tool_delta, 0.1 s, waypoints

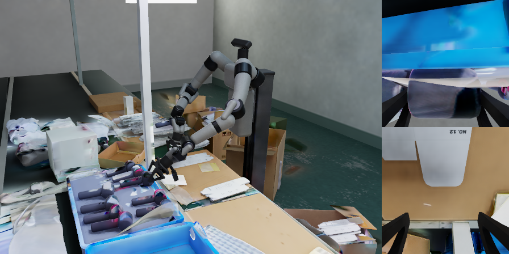R -102 793 1722, -25 96 -13, 45 0 -89, 77. L -199 780 1435, -74 64 -19, 24 0 -97, 65. Camera 869, 0 34 94, 100 0 0

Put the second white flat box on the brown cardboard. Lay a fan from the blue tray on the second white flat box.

R501500500501501500501 L485500487502501500495
